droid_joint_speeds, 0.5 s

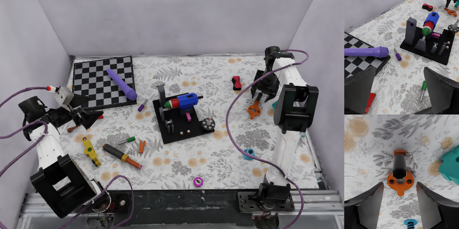R joints -7 129 110 -60 3 18, 445 -356 65, 18 -8 -98, -42 -91 0, 52. L joints 36 72 50 -27 83 48, 300 323 236, 65 -75 -9, -75 -66 1, 80. Camera -181 24 963, 51 2 -86, 0 -100 -2

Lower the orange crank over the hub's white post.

[-0.01, 0.09, -0.05, 0.13, 0.00, -0.01, 0.50, 0.00, 0.00, 0.00, 0.00, 0.00, 0.00, 0.14]
